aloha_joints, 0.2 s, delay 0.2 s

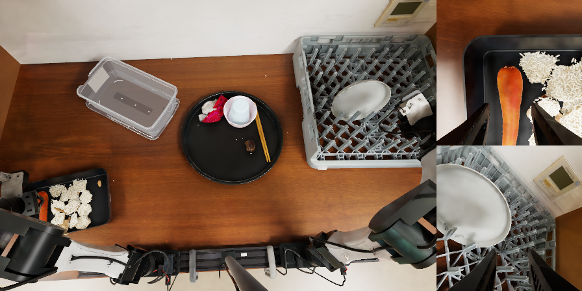R joints -48 97 67 -6 -40 -69, 386 -523 224, 89 -4 -45, 28 -73 63, 32. L joints 68 111 75 -43 14 56, 193 593 64, 30 6 -95, 17 -98 -1, 42. Camera 26 34 897, 36 -2 -93, -5 -100 0
[1.179, 1.942, 1.302, -0.746, 0.243, 0.971, 0.44, -0.844, 1.695, 1.173, -0.108, -0.696, -1.210, 0.34]

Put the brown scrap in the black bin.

[1.078, 1.658, 1.163, -0.911, 0.241, 0.959, 0.45, -0.844, 1.695, 1.173, -0.108, -0.696, -1.210, 0.34]
